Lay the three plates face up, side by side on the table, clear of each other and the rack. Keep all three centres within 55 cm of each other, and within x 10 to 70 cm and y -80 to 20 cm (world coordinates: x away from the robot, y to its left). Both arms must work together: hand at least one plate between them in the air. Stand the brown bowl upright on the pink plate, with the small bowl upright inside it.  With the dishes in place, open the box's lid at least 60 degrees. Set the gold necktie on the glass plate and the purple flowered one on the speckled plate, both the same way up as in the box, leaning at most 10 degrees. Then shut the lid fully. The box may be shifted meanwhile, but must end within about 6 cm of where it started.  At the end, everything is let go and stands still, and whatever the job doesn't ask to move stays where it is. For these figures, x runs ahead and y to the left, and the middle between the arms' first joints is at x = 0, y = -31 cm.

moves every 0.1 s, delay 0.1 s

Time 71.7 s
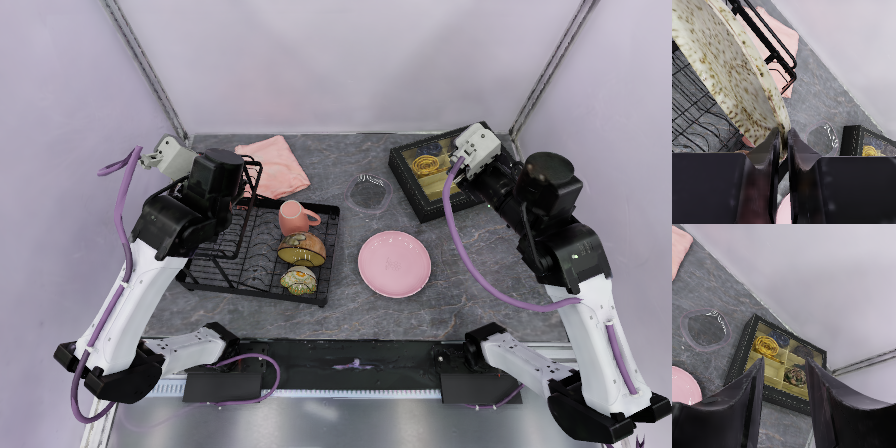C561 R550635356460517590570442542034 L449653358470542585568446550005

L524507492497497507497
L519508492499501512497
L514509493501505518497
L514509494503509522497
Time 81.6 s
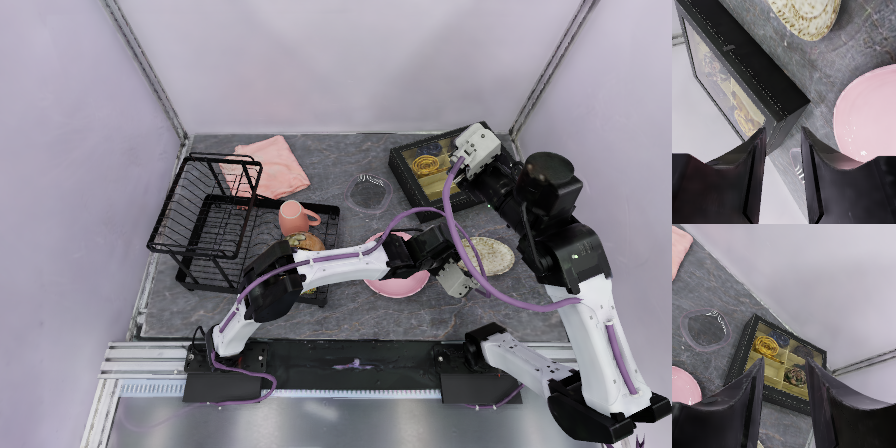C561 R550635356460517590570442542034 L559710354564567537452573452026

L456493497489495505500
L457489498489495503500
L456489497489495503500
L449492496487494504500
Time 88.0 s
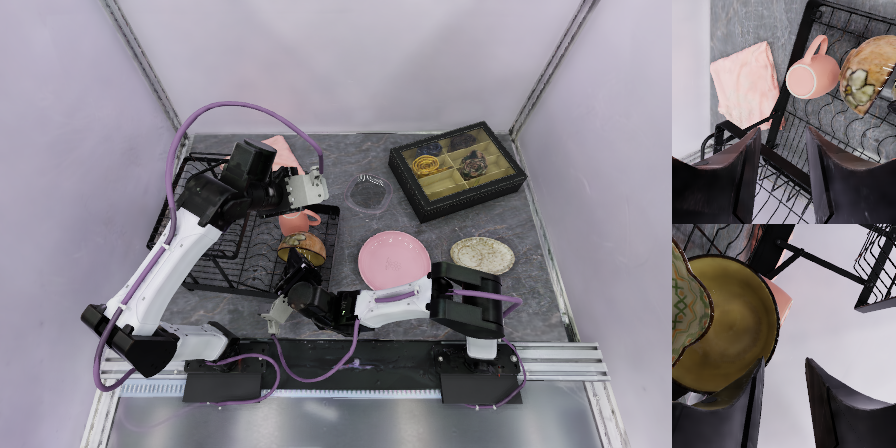C561 R471711341443532576455411504034 L467672361543572554519552416035

hold
hold
hold
R492507510
R483514520
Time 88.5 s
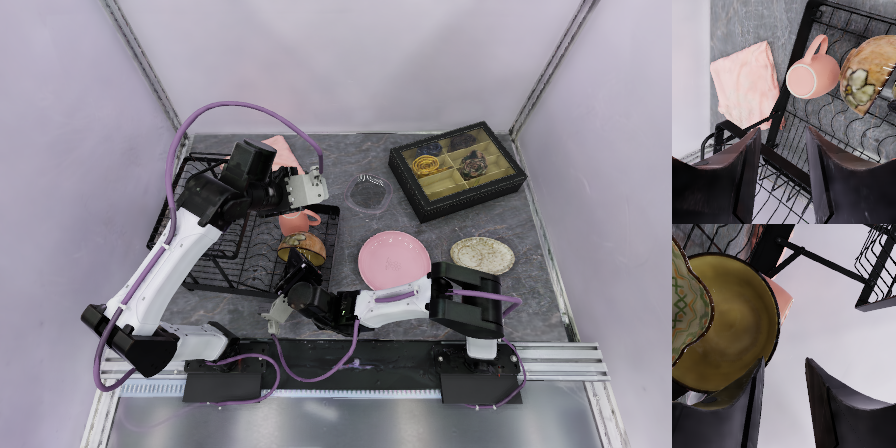C561 R471711341444532576455411504034 L467672361543572554519551416035

R482514522
R483514524500500500493
R485509524500500501493
R486503519500499502494
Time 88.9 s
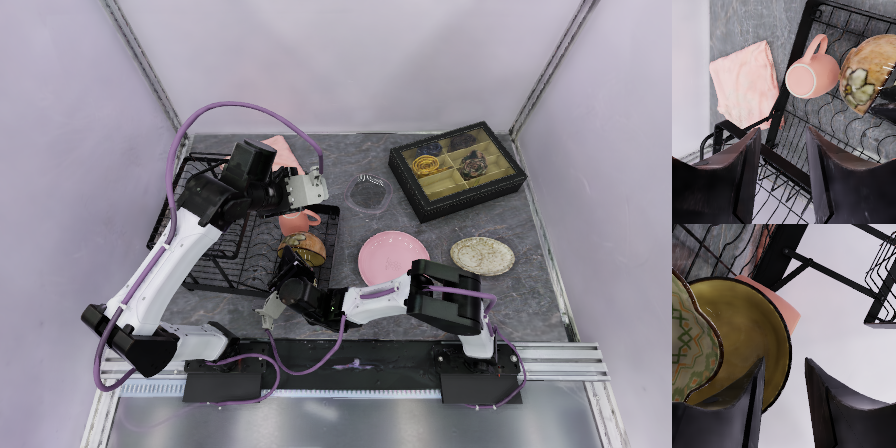C561 R465717346445533577453412504028 L467672361543572554519551416035

R489502514
R496501508499498501483
R497499505499498501483
R498499504499498501488
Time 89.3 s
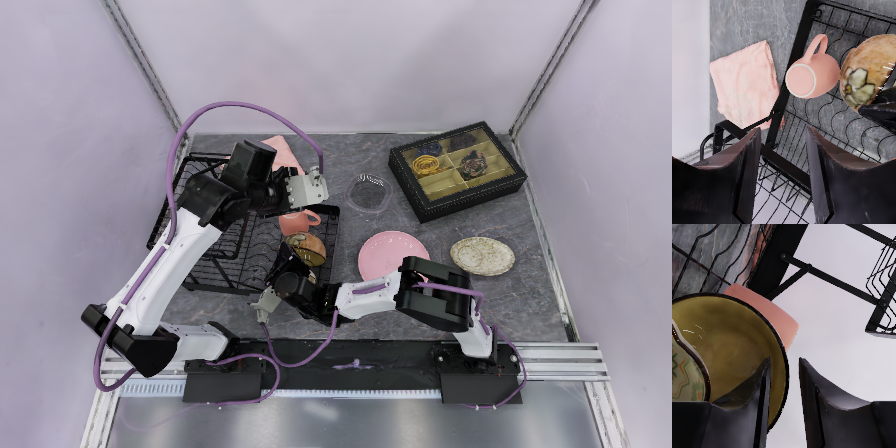C561 R463718349445532577454411504011 L467672361543572554519551416035

R498499504
R499499504
R499499505
R499499504
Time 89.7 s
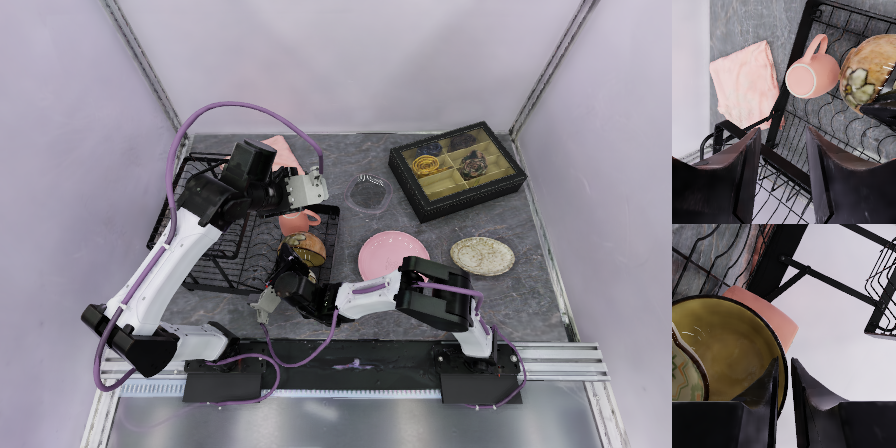C561 R463718349444532577454411504010 L467672361543572554519551416035

R500499503500499501490
R499499501500499501490
R499499499500500500495
hold
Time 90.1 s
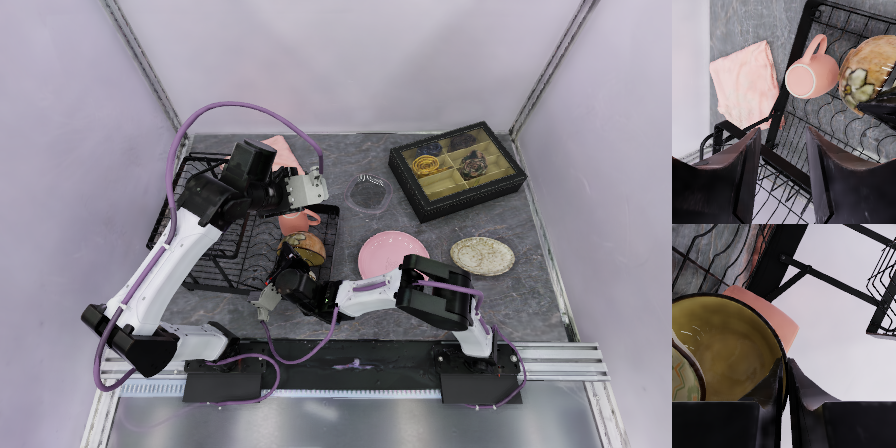C561 R463718350444532576454411504004 L467672361543572554519551416035

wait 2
R499499498502500500497
R499498498504500500497
R499497496508500500497
R500496496511501500497
R501495495514501500497
R502495494515501499497
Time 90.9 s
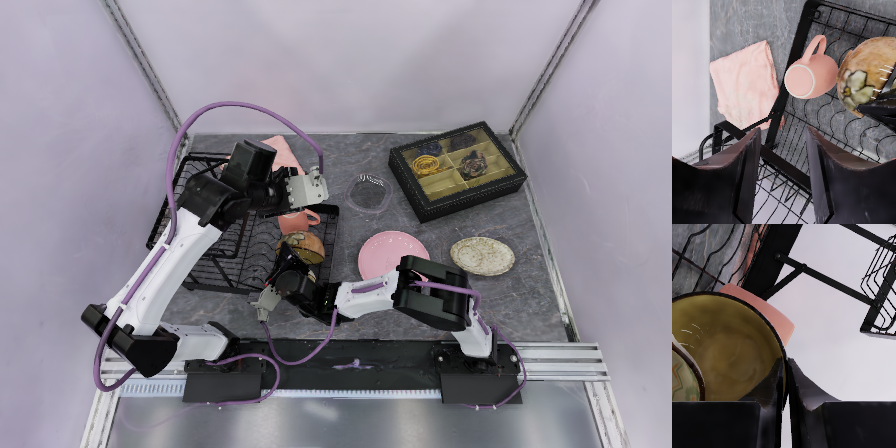C561 R462717350444528578454411498004 L467672361543572554519551416035

R503494493516501499497
R503493494516501499497
R504491494515501499497
R504488495514501499497
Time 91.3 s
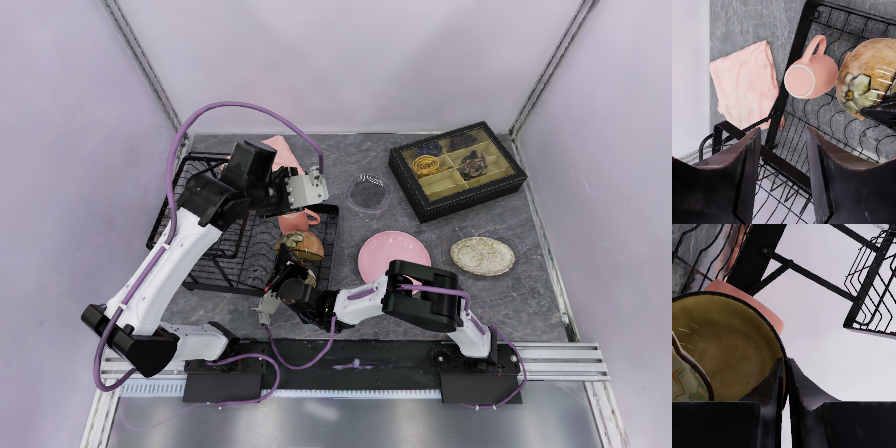C561 R461717349444518581452413486004 L467672361543572554519551416035

R505481497511502500497
R506475498508502501497
R507470499506503501497
R507466499504503501497
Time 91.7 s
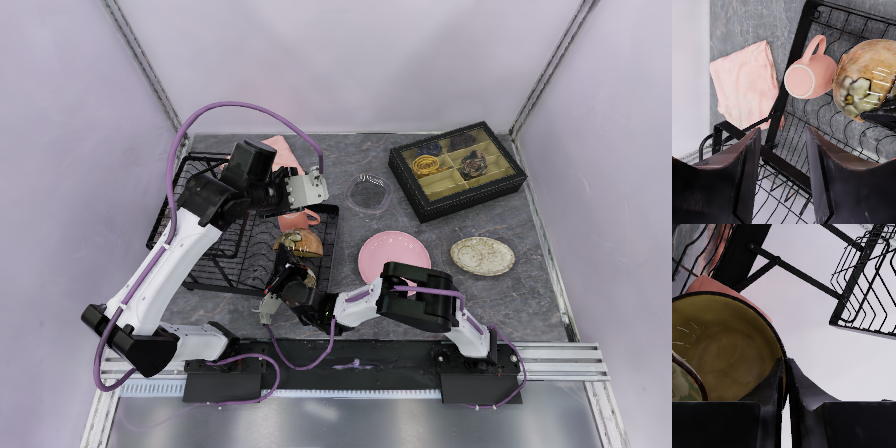C561 R461715349443514581451415480004 L467672361543572554519551416035

R507466499504503502497
R507460499502503502497
R507456500502503503497
R507455500501503504497
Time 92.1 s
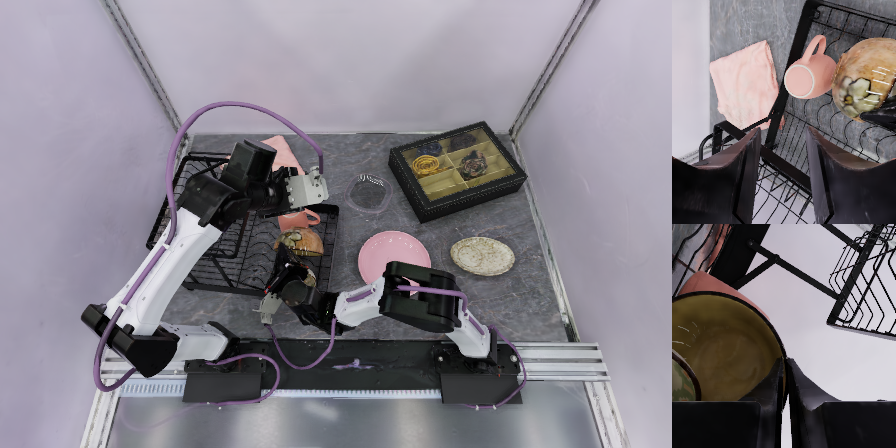C561 R461714349443516581449416481004 L467672361543572554519551416035

R506456500501503505497
R506459500500503505497
R507463501500503505497
R507464501500503505497
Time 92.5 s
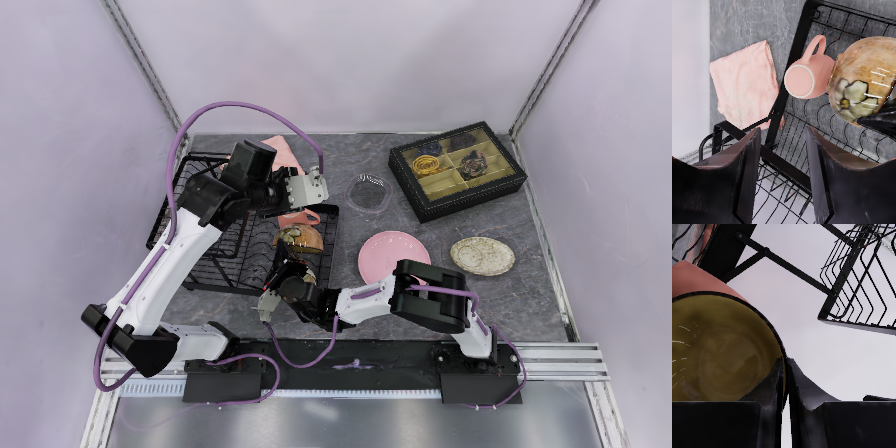C561 R461709349443517581449416481004 L467672361543572554519551416035

R507463501500503505497
R506464501500503506497
R506466501501503506497
R507469501501502506497
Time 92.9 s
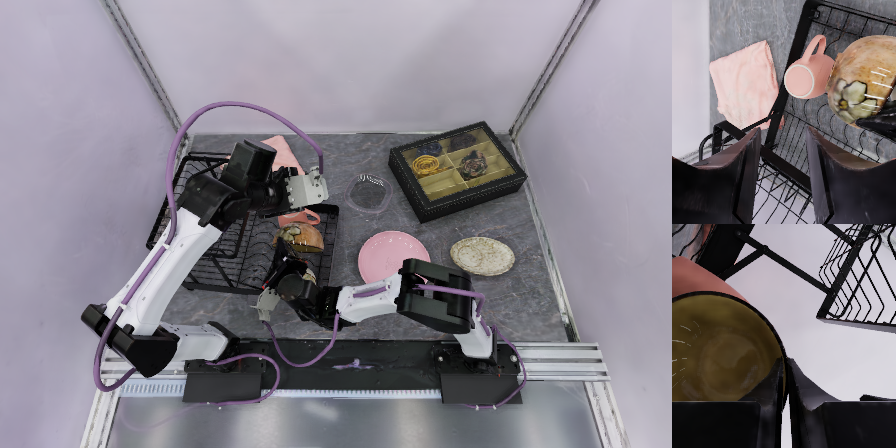C561 R461707349444518581448416483004 L467672361543572554519551416035

R507471501501502506497
R507471501502502506497
R506471500502502506497
R506472501502502506497
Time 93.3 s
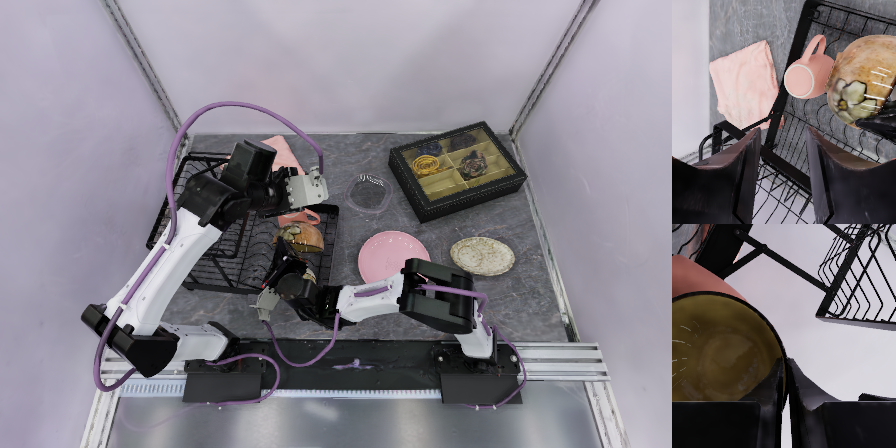C561 R462704349444517581449415483004 L467672361543572554519551416035

R505480501501502504497
R503491501
hold
R500506501
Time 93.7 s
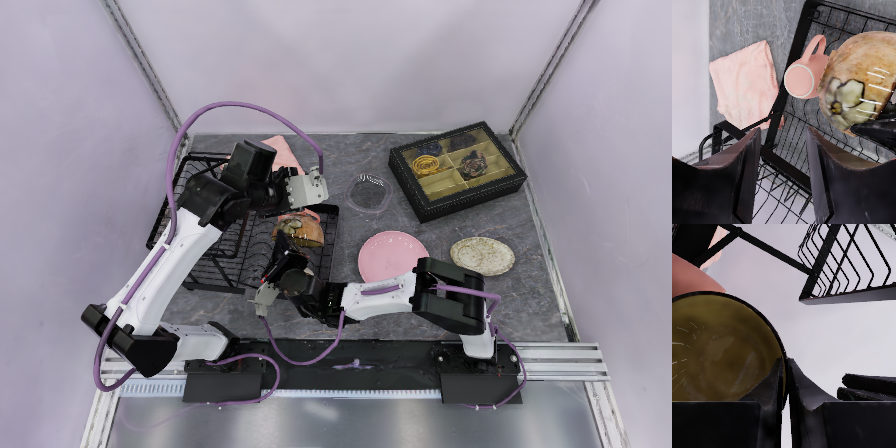C561 R463698349444514582453413482004 L467672361543572554519551416035

R499506501
R499505501
R498505500
R498505500
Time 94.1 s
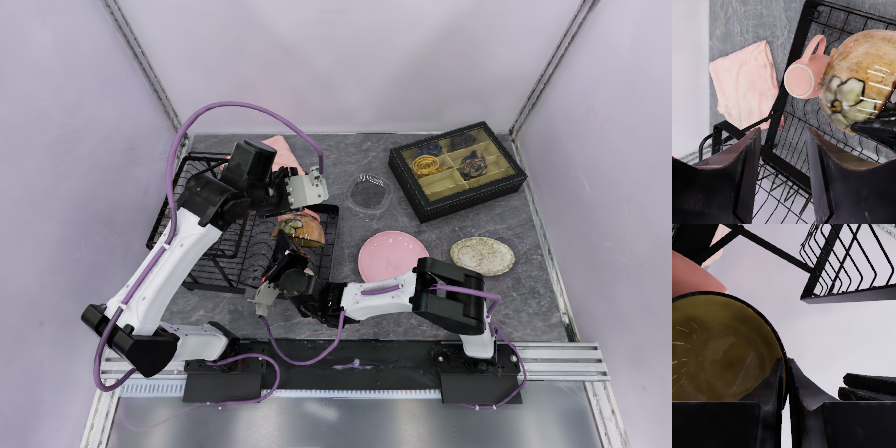C561 R463698349444514582453413483004 L467672361543572554519551416035

R498505500
R499505500
R499505500
R499505500
R508498502493500500497
R517490503487500501497
R528486504480500503497
R537475505476500506497
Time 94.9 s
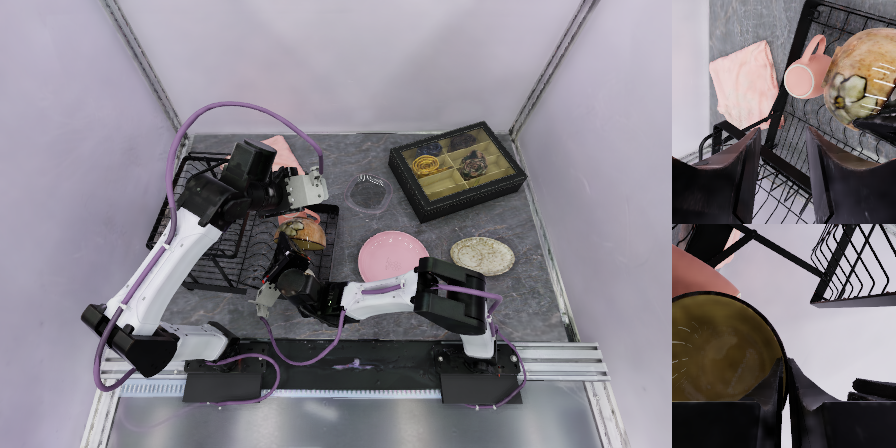C561 R465701349445523581450414491004 L467672361543572554519551416035

R543473506473500509497
R544483506471499508497
R543499503470498505497
R541509501468497503497
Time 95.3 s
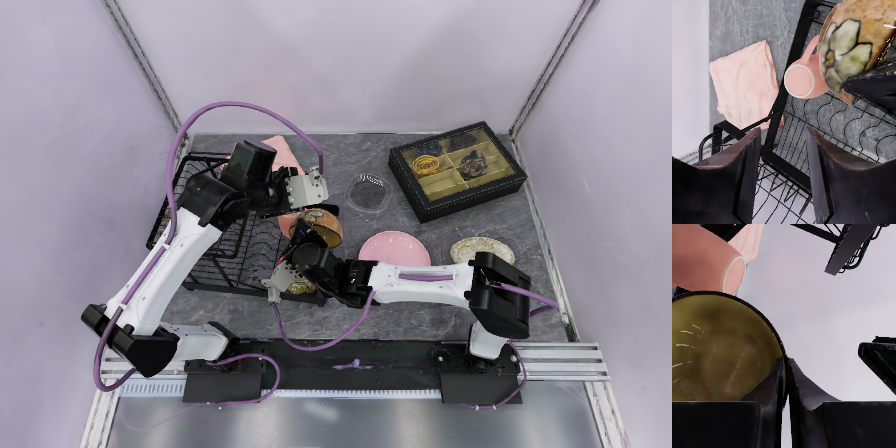C561 R478691353445536576459410513004 L467672361543572554519551416035

R541514499468497503497
R540512499468497504497
R540511498469497506497
R538510497469496506497
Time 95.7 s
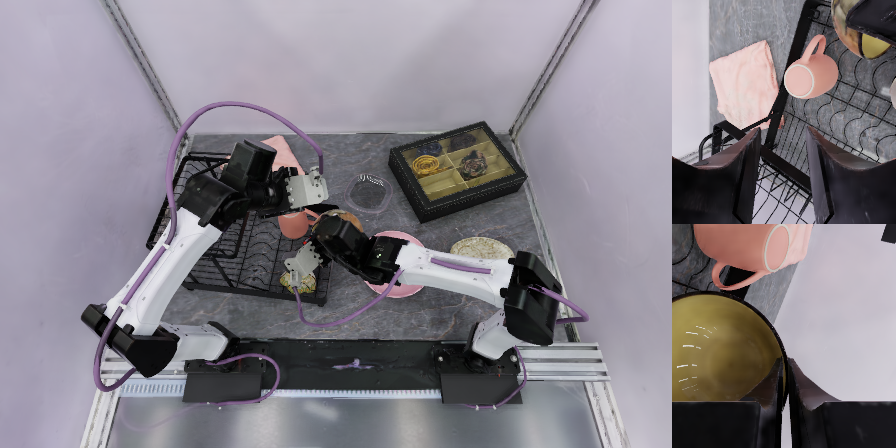C561 R491695356446555564461417539004 L467672361543572554519551416035

R536512496469496507497
R534513494468495507497
R531514493468495508497
R529515491468494508497
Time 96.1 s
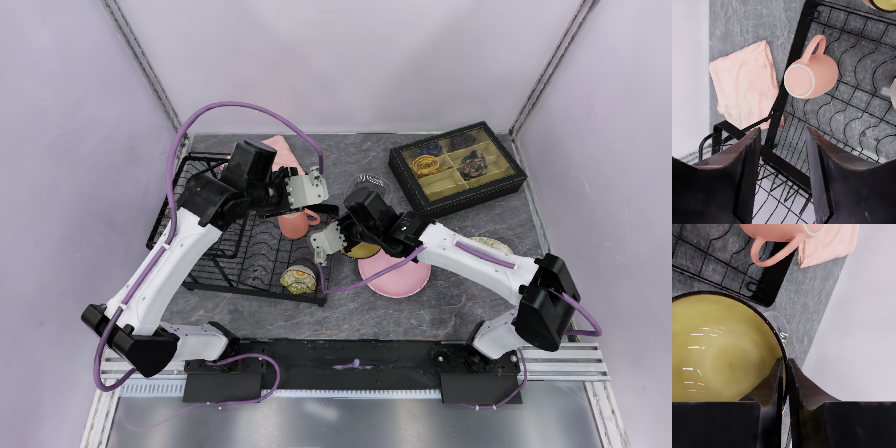C561 R504699360446569548465429562004 L467672361543572554519551416035

R527515489469494508497
R524517488468494508497
R518520486470494508497 L500512492501496503500
R513523485471493507497 L500525484502491505500
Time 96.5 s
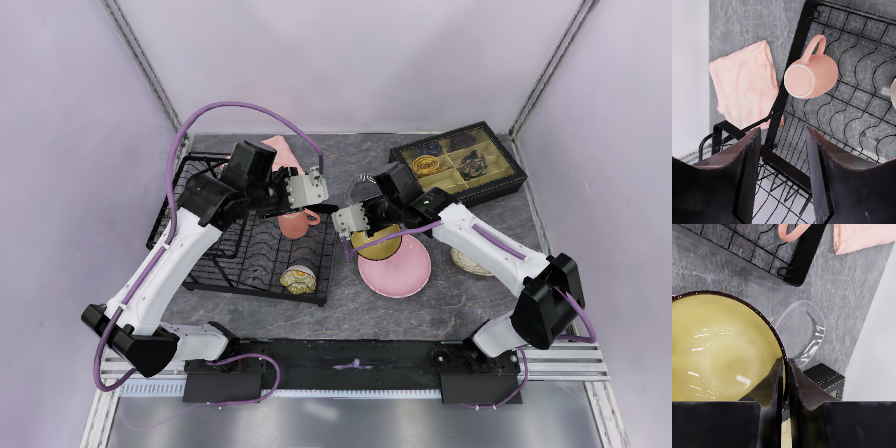C561 R515701362442575532472444578004 L466673361543573554519551416035

R510525483472492506497 L499533478504488507500
R508522483473492506497 L500528477507485506500
R508519484474493507497 L498521482511482505500
R508518483474494507497 L497520486511480504500
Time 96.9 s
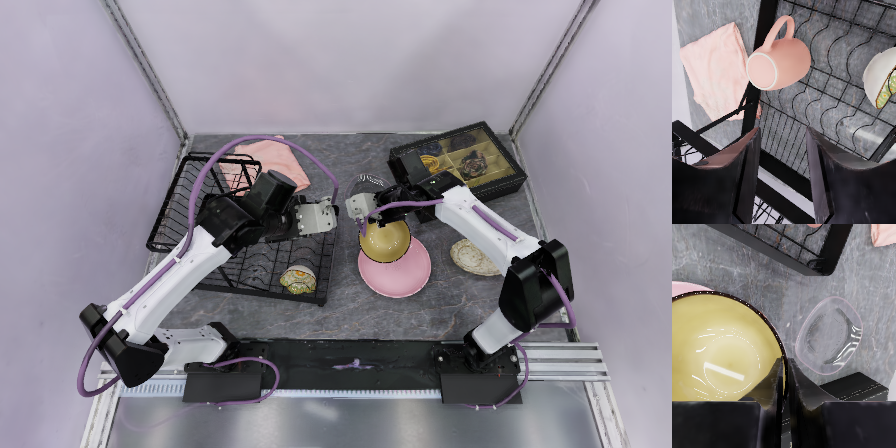C561 R520706364440578517473460587004 L467687350531578554517551416035

R507518481474494507497 L497523486511479504500
R506518480473495507497 L496524486511478504500
R505517479472495507497 L497524485512479504500
R504516477472496508497 L497524484512479504500
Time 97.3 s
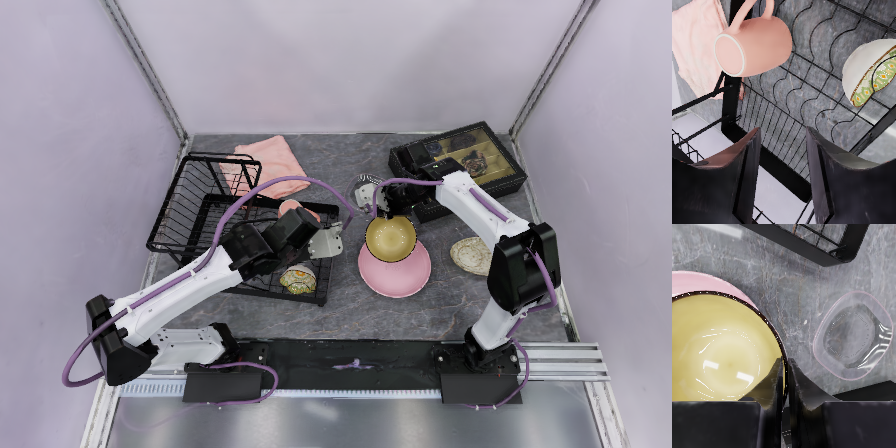C561 R524711366438579504473474593004 L467698342517579560523556420035

R503516476471496508497 L497526484512479504500
R502514474472497508497 L496526485511479504500
R499509473475497508497 L495517491510482502500
R497509472479497508497 L495512493510484501500
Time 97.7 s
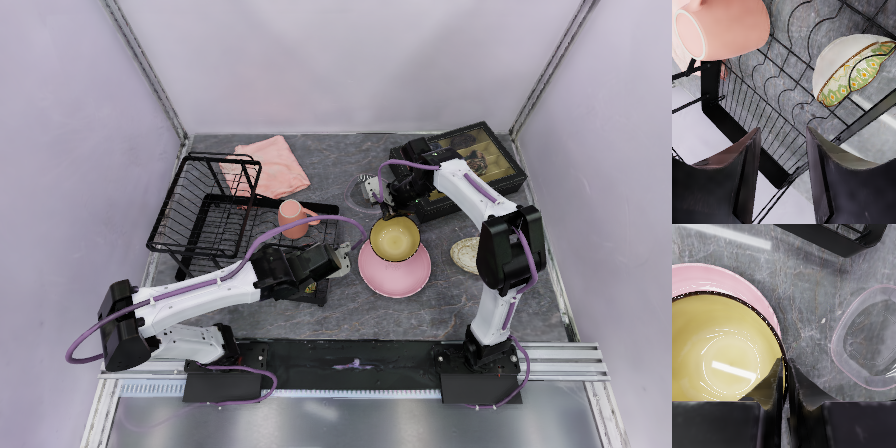C561 R527716367437577492473488595004 L467708335503577564529561426035

R495509472482498508497 L494509494509486502500
R495509473484498507497 L494510492508489504500
R495511474484499507497 L493510492507491505500
R496512473484499506497 L492507494507492504500
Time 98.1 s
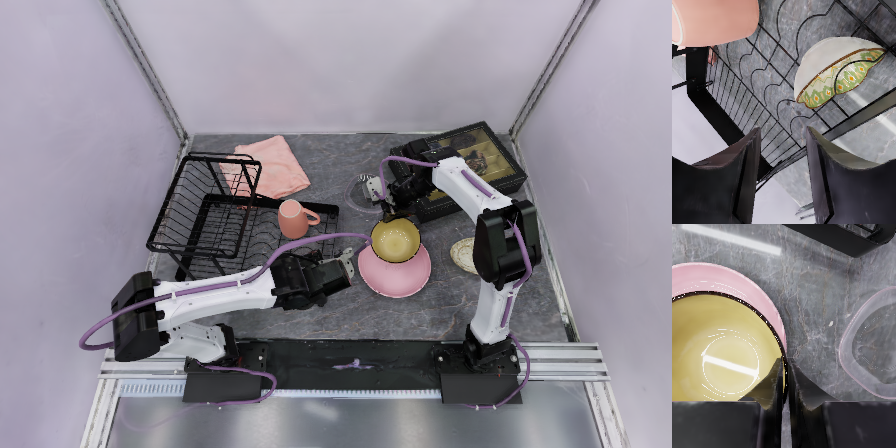C561 R527717367436576489471490595004 L468713332496575566535563431035

R496512473484499506497 L492503496507493503500
R496512473484500506497 L493502497507494503500
R496512474485500506497 L493502497507494504500
R496512474485500506497 L494502497507495505500
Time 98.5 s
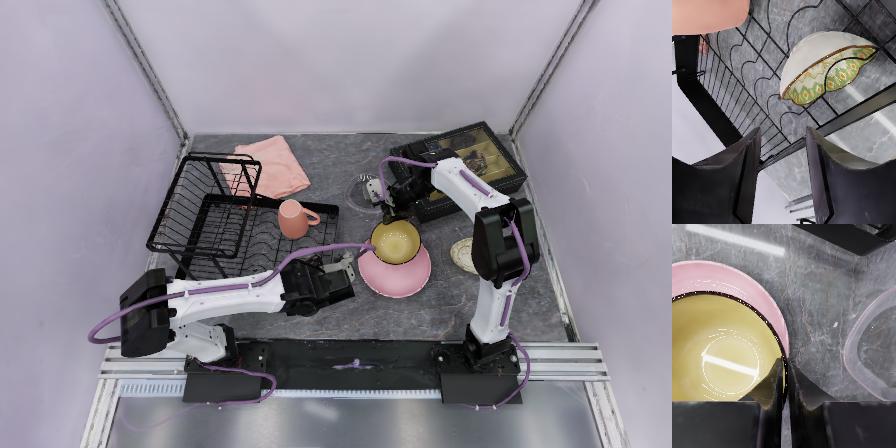C561 R527719366436576488471491595004 L467716330492574567538564433035

R496511474485500506497 L493502497507496505500
R496509475485500506497 L493499499507497504500
R496507474485500506497 L493496501506498503500
R496506474485500506497 L494494503506498503500
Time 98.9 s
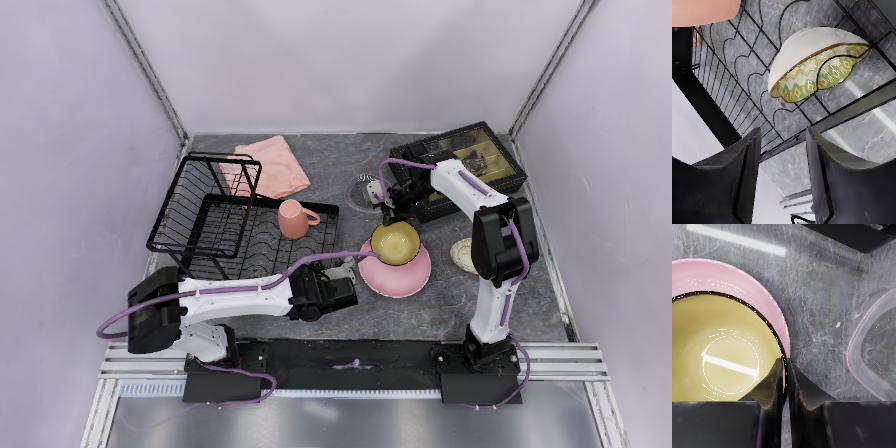C561 R527721366436576487471492595004 L467718329489573567539565435035

R495505474485500506497 L494493503506499504500
R495505474485500506497 L494493503506499504500
R495504476487500506497 L494493504506499504500
R496501480489500505497 L496494503505500503500
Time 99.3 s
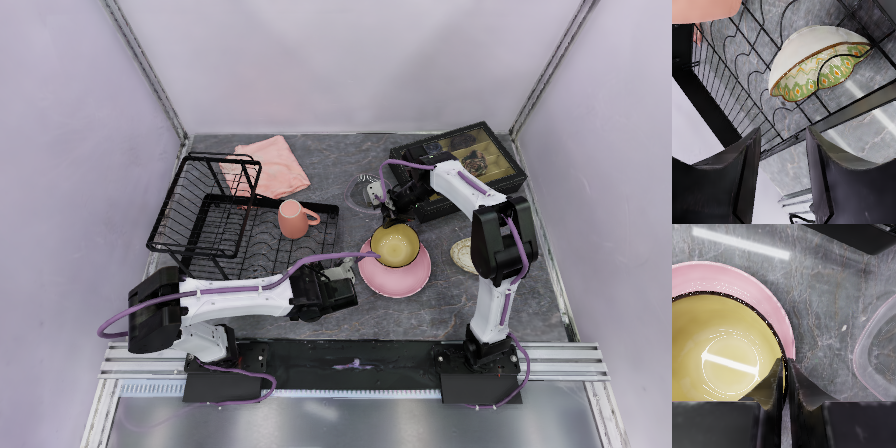C561 R527723364435574483471496596004 L467717329488572568539567436035

R497497486492500504497 L497495503504500502500
R497495492495500503497 L499496502
R498496496498500502497 L500498501
R498497499
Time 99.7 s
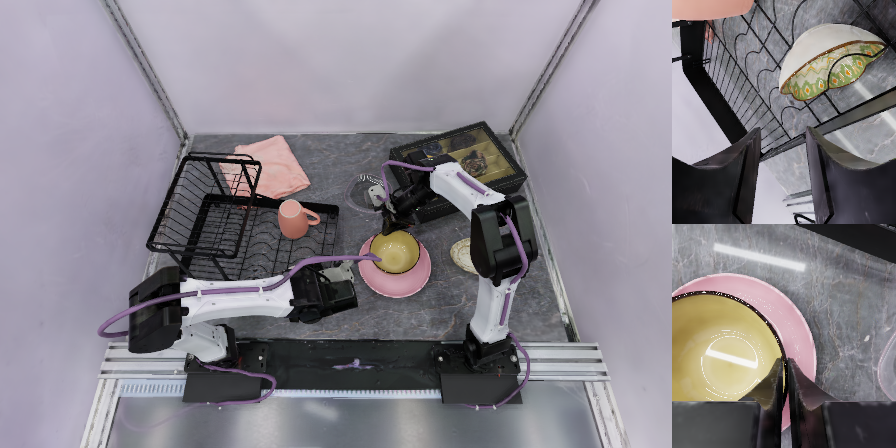C561 R526722360433571478471502596004 L466716330486569571538570439035

R499499501
R500499502
R500499502
R500499502
R500499502
R500499502
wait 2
R500499502
hold
R502508500499499503497 L500510511
R504517498497498505497 L499520522499499500500
R504519497496498506497 L498521523
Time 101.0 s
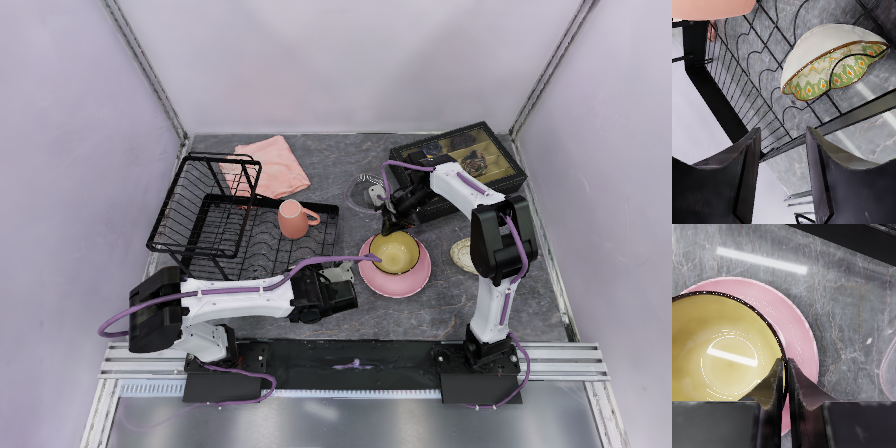C561 R526722360432570478471502596004 L466717331486569571538570439035

R503523496496499505497 L497524524499499501492
R501521495497499504497 L501522522499502499492
R498514496498499503497 L502518517499502498493
R498509497499499503497 L501514513
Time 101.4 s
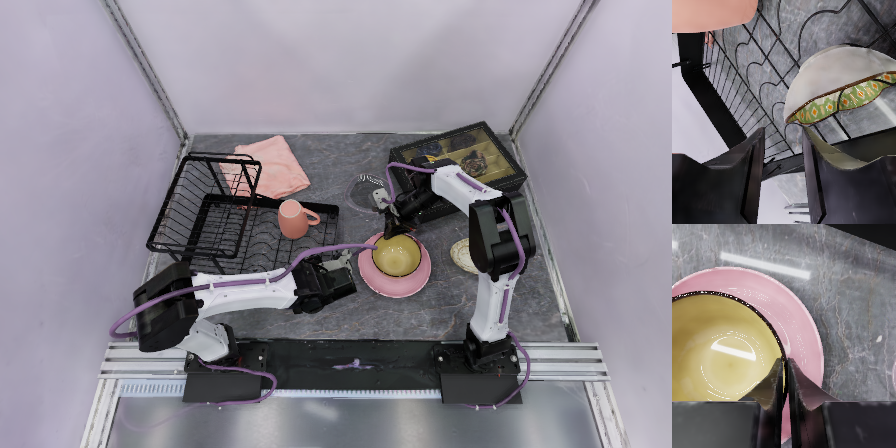C561 R528727360430568476471504596004 L464723338483569571538571440028

R498507498499499503518 L503509507499502498482
R498505497498499503518 L503507504499502498482
R499506496498499502516 L500507502498501499487
R501507496 L499505502
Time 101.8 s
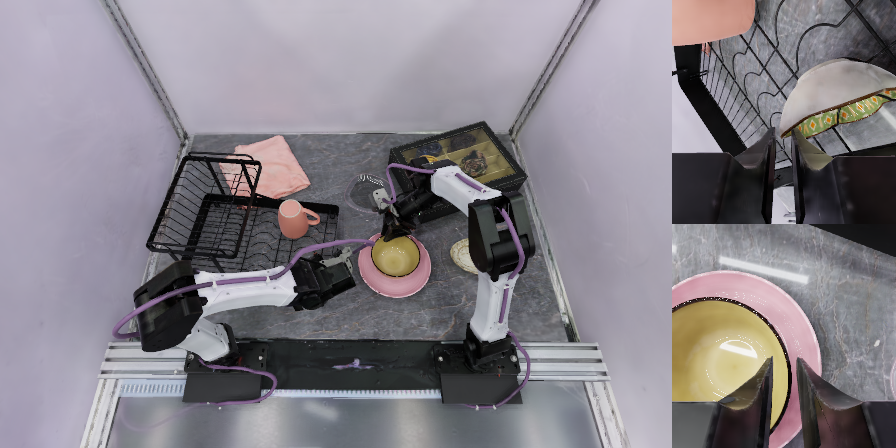C561 R527727360428566476470503596020 L465724339485570570537570439009

R502508497 L498505503
R503508497 L498505503
R502506498 L498504502
R502503499 L499502502500500500491
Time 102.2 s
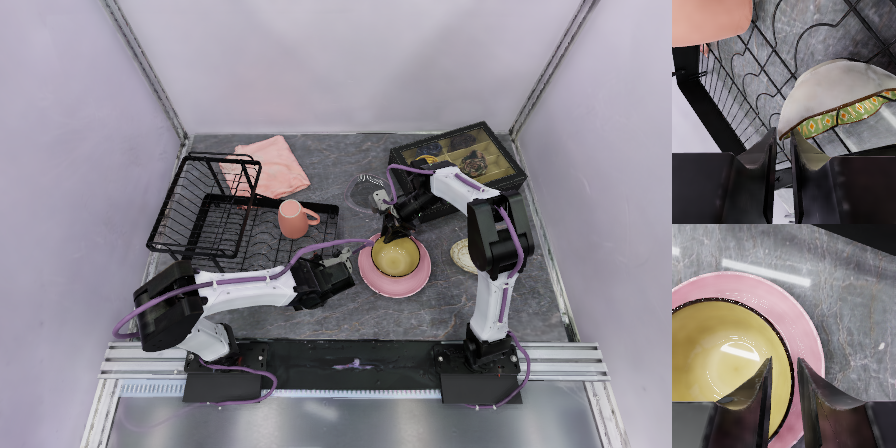C561 R527728359429565474470504595020 L464725339485570570537569438009

L501501501500500500491
L500500501501500500495
L500500501501500500495
L500499501501500500495
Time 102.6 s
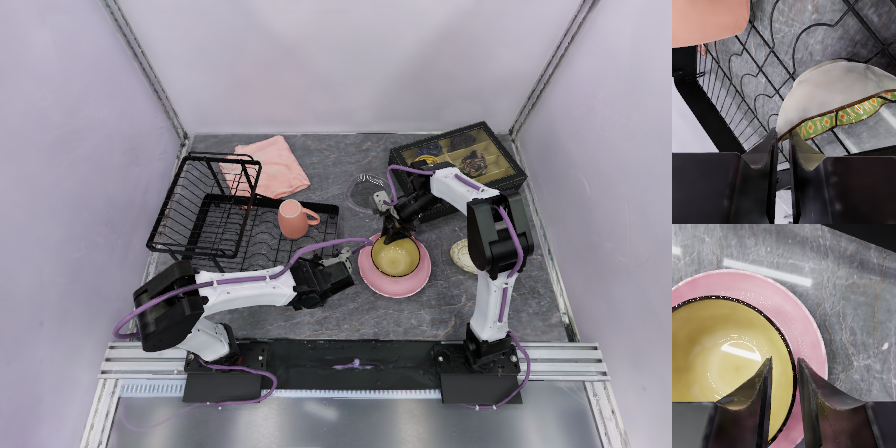C561 R527729359429565474469504595020 L465725339486570570537569438007

R505488502 L500499500503500500495
R510476503 L500498500505500500495
R514465505500501500500 L500496499509500499495
R515457507500502500500 L500494497512499499495
R513463504496508501507 L499492496515499498495
R511470501493513502507 L498491496516498498495
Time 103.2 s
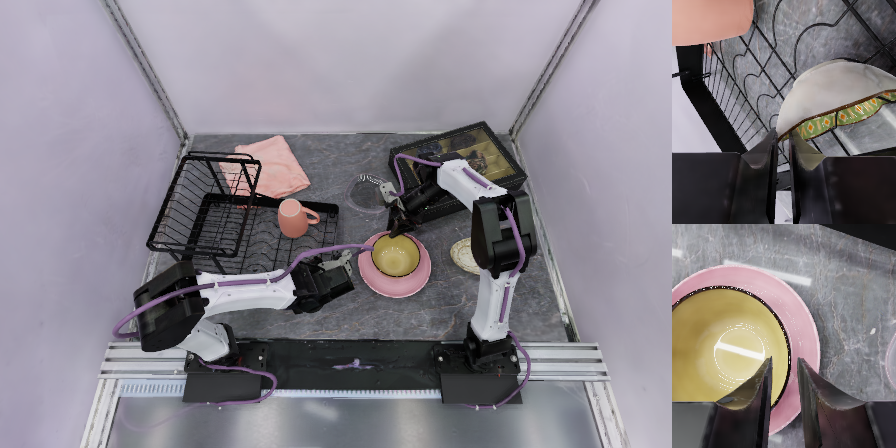C561 R531721362428565476472505596022 L465725339486565575536574443007

R509476499490519504508 L498490496516498497495
R507476501488523505500 L498489496516498496495
R505477503488525507506 L498488496516498496495
R504477507489526507500 L499487495517498496495
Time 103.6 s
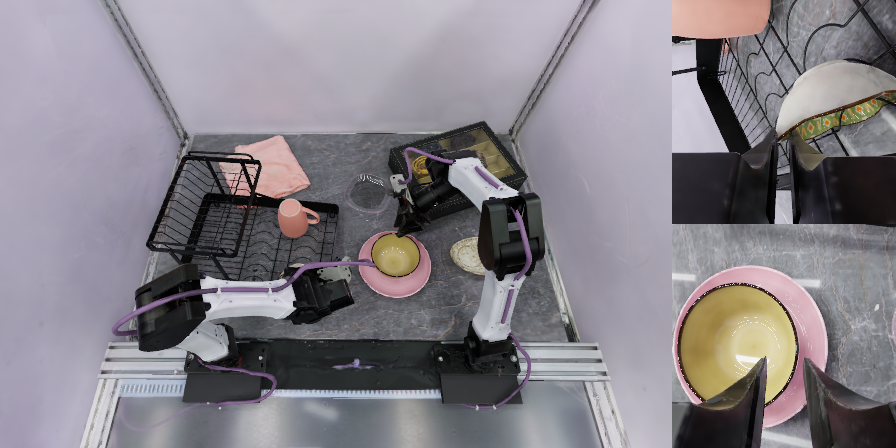C561 R535718362423561481490518598031 L464724338486555583536580453007

R504480509490526508506 L499486496517498495495
R504480510490526508500 L500485497518498496495
R504480512491526508506 L499484500519498496495
R505480514491526508500 L500483501519498497495
